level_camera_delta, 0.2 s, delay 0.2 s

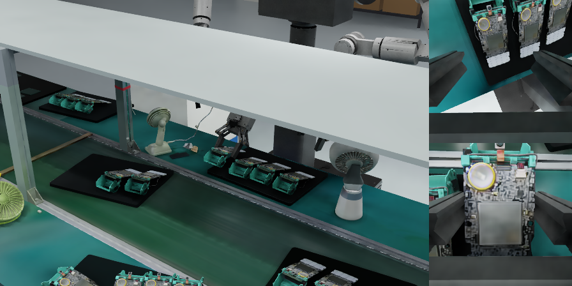R 38 872 1741, -44 76 -47, -77 -5 63, 65. L 313 759 1596, -20 96 18, -55 -26 79, 72. Camera 934, 0 43 90, 100 0 0

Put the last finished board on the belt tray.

R504484503500500500490 L502502503500500500502
